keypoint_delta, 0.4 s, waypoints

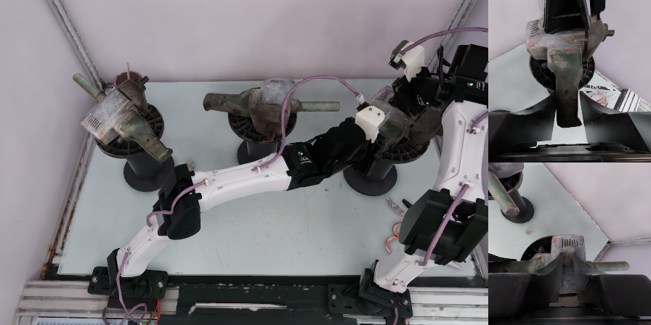R 337 662 582, -45 55 71, 71 -27 65, 24. L 270 720 473, 76 31 57, 63 -13 -76, 47. Camera 967, -3 85 52, 100 4 0

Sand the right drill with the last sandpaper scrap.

R496508516523502512489515480 L498499502471509534530497464
